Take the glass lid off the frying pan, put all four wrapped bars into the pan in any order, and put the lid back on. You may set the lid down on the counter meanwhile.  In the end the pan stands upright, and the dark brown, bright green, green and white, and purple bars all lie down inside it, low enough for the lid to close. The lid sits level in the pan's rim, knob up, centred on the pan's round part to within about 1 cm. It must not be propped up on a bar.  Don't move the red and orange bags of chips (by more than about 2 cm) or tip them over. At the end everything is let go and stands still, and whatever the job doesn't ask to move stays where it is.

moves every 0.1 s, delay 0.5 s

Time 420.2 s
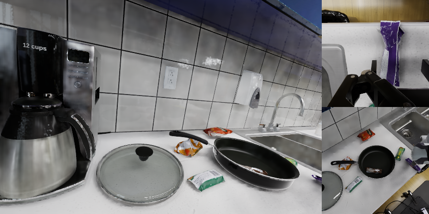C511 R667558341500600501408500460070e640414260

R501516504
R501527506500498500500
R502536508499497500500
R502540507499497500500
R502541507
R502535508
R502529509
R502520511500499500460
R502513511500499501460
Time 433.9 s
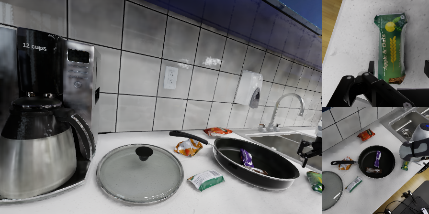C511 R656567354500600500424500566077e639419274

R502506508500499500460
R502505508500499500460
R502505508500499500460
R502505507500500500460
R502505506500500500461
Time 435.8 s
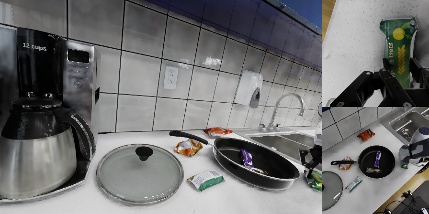C511 R657572355501600502424499565038e639421278

R449478496497490498490
R465488493497494497490
R467491495497494497490
R467492497497493497490
R461492500497492497490
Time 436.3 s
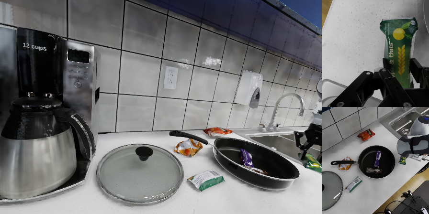C511 R650557359499600503420497560038e637417269

R469492500497494497490
R468498501497494497490
R468504502498494497490
R466508503498493496490
R472519503498495496490
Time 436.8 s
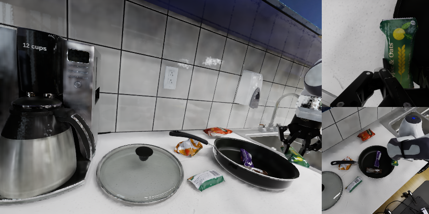C511 R632553361498600503413497549038e633416267

R480527503498496496490
R489529503499498497490
R496528503500500497490
R500523502501500497490
R501517502501500497490
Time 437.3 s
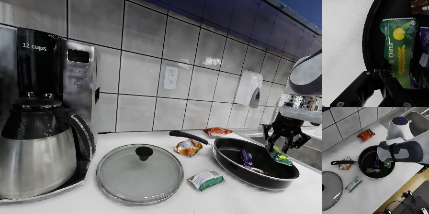C511 R618555363497600501409497540038e630417270

R501512501501501497490
R501508501501501497490
R502508500501501497490
R502508500500501497490
R502507500500501497490
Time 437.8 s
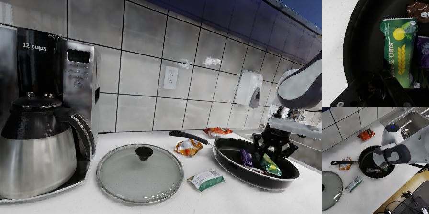C511 R613565363497600500407498538038e628421278

R502506501501501497490
R502504501501501497490
R502503499501501496490
R502503499500500496490
R502502498500500497490
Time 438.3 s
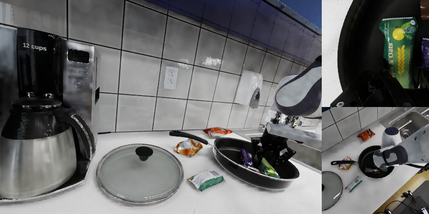C511 R613570363497600500407498538038e628423281

R502502498500501497490
R502502498500501497490
R502502498500501497490
R502502498
R502502498
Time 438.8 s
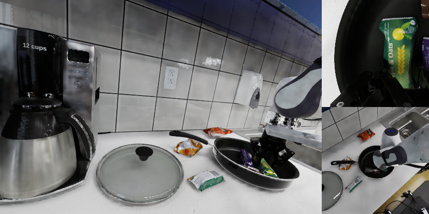C511 R613571364497600500407498538038e628424282

R502502498
R502501498
R502501498
R502501498
R502501498500500500514
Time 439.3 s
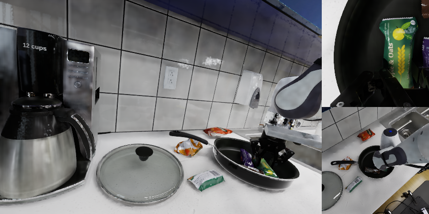C511 R613571364499600500407499538038e627424282

R502501498500500500511
R502500498500500500511
R502498499500500500506
R500485500
R500474501
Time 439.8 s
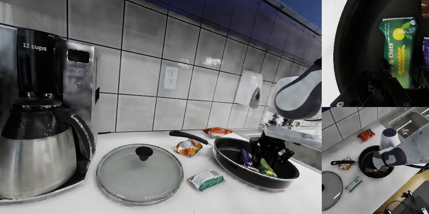C511 R613571364500600501408500538038e627424283

R498455500
R497438498
R480432489499505500500
R464433480499510500500
R451450473499513500529
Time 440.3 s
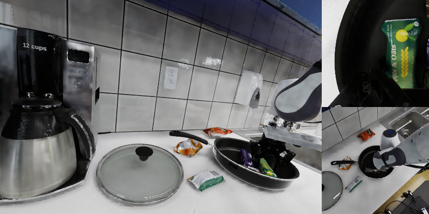C511 R614573363500600500408500539049e627424283

R448467469498513501529
R451481466498513501526
R469489472498510500517
R471490474498510500509
R470489475498511500500
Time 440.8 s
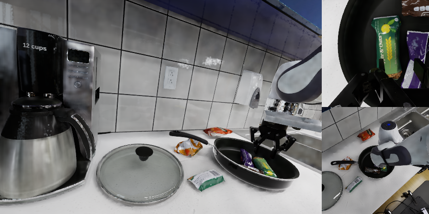C511 R609558365501600502410500544050e627419274

R463488474499513500500
R471488477499509500500
R470487476499509500500
R469487476499511500500
R464487475499512499500
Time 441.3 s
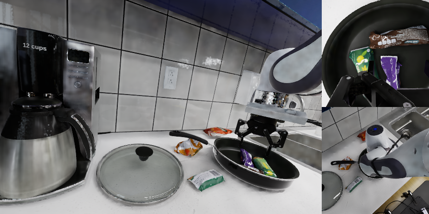C511 R592554358500600501418499557078e623417269

R472487478499509499500
R470487478499509499500
R469488479499511499500
R464488478499512499500
R472488483499509499500
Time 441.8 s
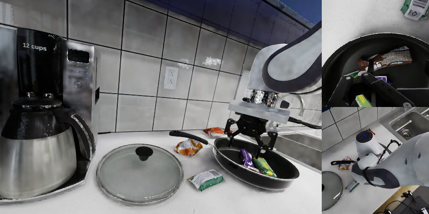C511 R578554352500600501426499568078e620417268

R470490483499509499500
R471492485498509499500
R470494485498510499500
R472495486498508499500
R478500489498506499500
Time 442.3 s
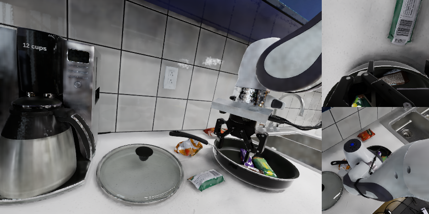C511 R565554345500600501436499577078e617417266

R485504492498505499500
R489505495498504499500
R491505497498503499500
R491504498
R491502498
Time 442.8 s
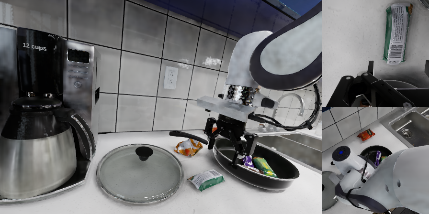C511 R555554340499600502445498583078e614417266

R490502498500501500500
R490501499
R491500499
R493497500
R494496501
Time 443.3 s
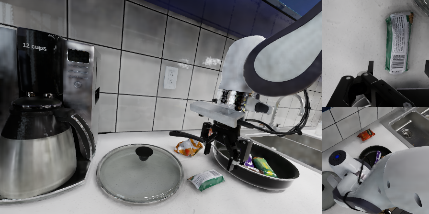C511 R551558338501600500449500586078e612419268

R495494502
R496494502
R496494501
R496494500
R498495499
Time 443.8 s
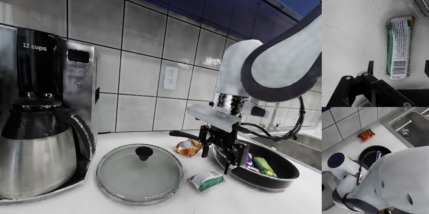C511 R550560337501600500450501587078e610420270

R499497499
R501497499
R502498499
R503498499
R503498498
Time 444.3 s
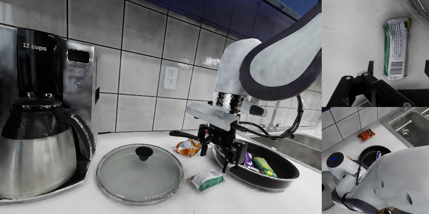C511 R548559338501600501450500587078e610420270

R503498498
R503498498
R503498498
R502498498
R502499498
R501499498
R501500498
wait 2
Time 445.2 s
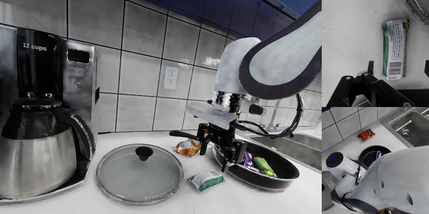C511 R548559338500600501450500587078e610420270

hold
R499508500
R498515502500499500500
R496526504500498500500
R494535507
R493540509501497501500
R492542511501497501500
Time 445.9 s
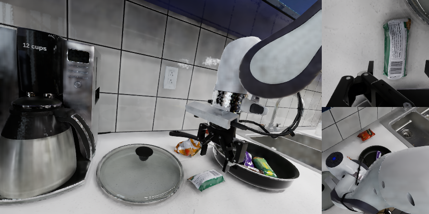C511 R548558338501600500450500587078e610420269

R493537512502498501500
R493532513
R492522513503499501460
R491515513503499501460
R491511512503499501460
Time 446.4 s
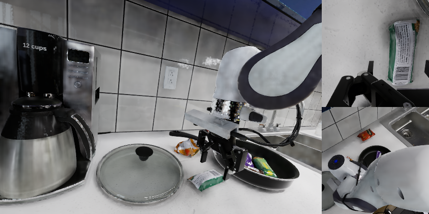C511 R549565336502600498449502586078e609422272

R491509512503499501460
R492509511503499501460
R492509511503499501460
R493509508502500501460
R495509506501500500461
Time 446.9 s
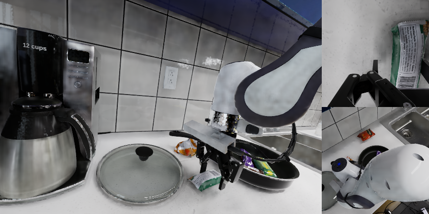C511 R549572336502600498448503586062e607425277

R497510503500500500461
R499510501500500500461
R500509500
R500509500
R500509500
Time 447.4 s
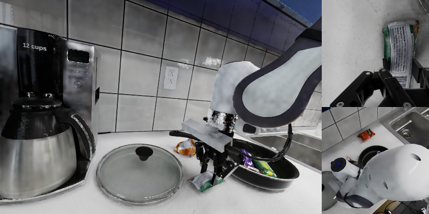C511 R548572338501600500448500585038e606426277

R500509500
R500499500
R500490500
R500471500
R500452499
R508433502499498499490
R515420504498496499490
R525431510498493500490
R534448515497491501490
R539467518497489501490
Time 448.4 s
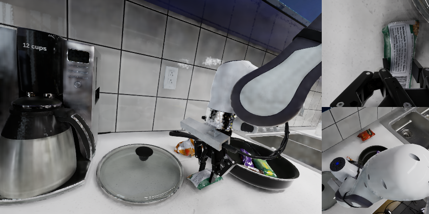C511 R546570340500600501448499585038e606425277

R530482511496492500490
R529490513496491500490
R529492515496490501490
R533493520496488501490
R526494516496491501490
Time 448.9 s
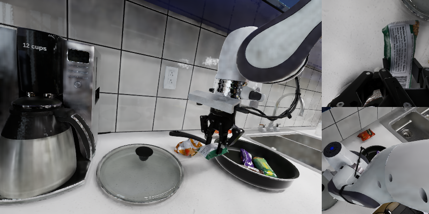C511 R552549347501600504443497582038e613419268

R527495518496491501490
R526496520495490501490
R530497524495488501490
R523497518495491501490
R524498520496491502490
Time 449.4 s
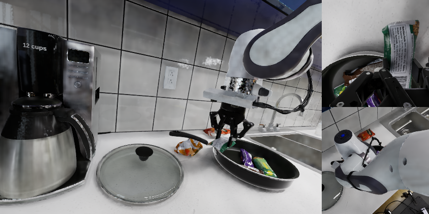C511 R562547355501600504435498576038e616418269

R525499521496490502490
R529499525496488502490
R522499519496491502490
R519510516496492502490
R516521514495492502490
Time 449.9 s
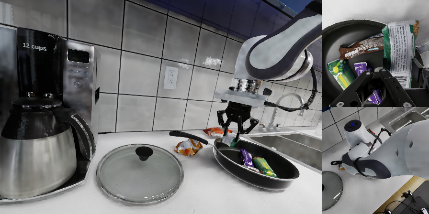C511 R575547366502600504427499568038e618420273

R514526513496492502490
R509534511497494503490
R504536508498496503490
R500533505499497503490
R498528503499498503490
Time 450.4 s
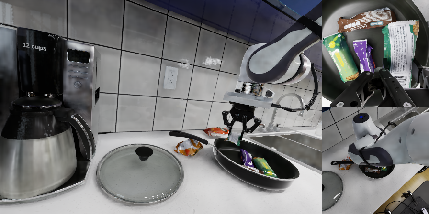C511 R585549374503600504420500560038e620422278

R498522503499498502490
R498516504
R499512504
R499508504
R499506503
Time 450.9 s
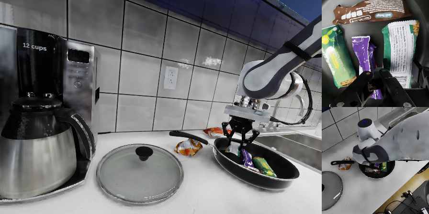C511 R588562377502600501418502557038e619428286

R500506503
R500506503
R500506502
R500505502
R500505502
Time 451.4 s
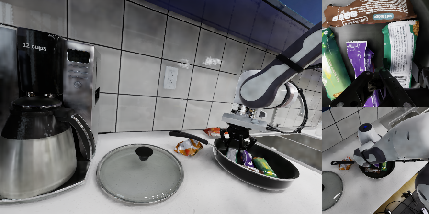C511 R588569377502600500418502557038e619431290

R500505502
R500505502
R500505502
R500504502
R500505501
R500505501
R500505501
R500502501500499501514
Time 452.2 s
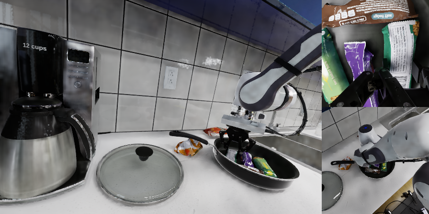C511 R588571377502600500418501557038e618432291

R500500501500499501511
R500500501500499501511
R500498500500499501506
R500487501
R500476501
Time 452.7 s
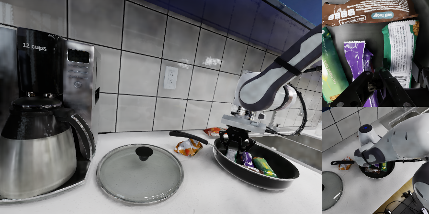C511 R588571377502600500417501556038e618432291

R500457500
R500440497
R490428489
R479422482
R465439474497499501538
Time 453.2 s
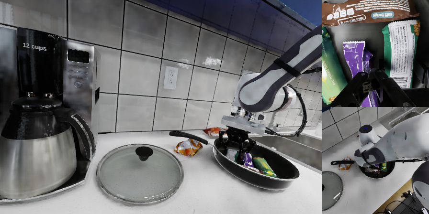C511 R588571378501600501417501556049e618432291

R456459470497500501538
R452478468496501501536
R466489473496501501527
R468493475496501501518
R468493477497502501509
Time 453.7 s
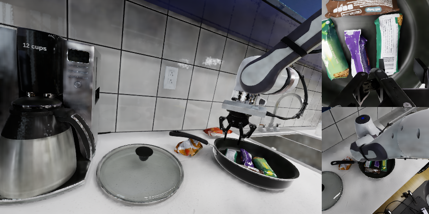C511 R585554380502600503416500555050e619427285

R462493476497502501500
R469493479497502500500
R466493479497502500500
R464493480497502500500
R459494480497501500500
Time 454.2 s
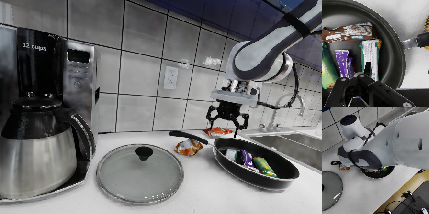C511 R569548374501600503416499554087e616424279

R468494483497501499500
R467495483497501499500
R466495484497501499500
R461495483497501499500
R470495485497501498500
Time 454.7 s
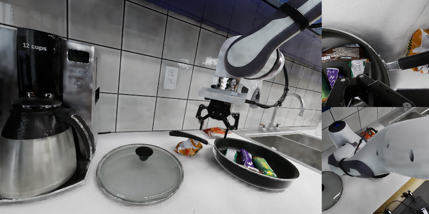C511 R556547368500600503416498554087e612424278

R468495485497501498500
R466495485498501498500
R461495483498501498500
R470495486498501498500
R468495485498501498500
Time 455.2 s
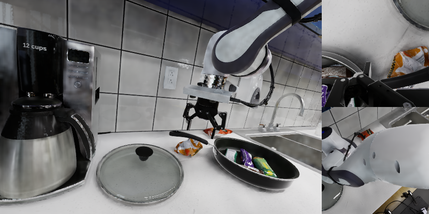C511 R541547362498600503416497554087e608426278

R466495486498501497500
R461495484498501497500
R469495487498501498500
R467495486498501498500
R466495486498501498500
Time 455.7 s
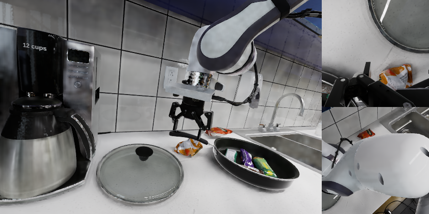C511 R528547357498600502416497554087e603428279

R461495485498501498500
R470495487498501498500
R470500487498501498500
R473504489498501497500
R474506489498501497500
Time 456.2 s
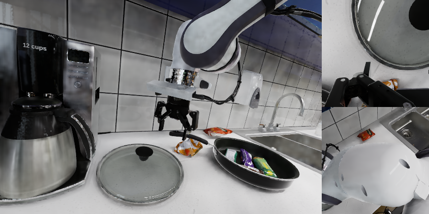C511 R515548352498600502416497554087e597432280

R477506490498501498500
R483508493498501498500
R490508496498501498500
R495507497498501498500
R497505498
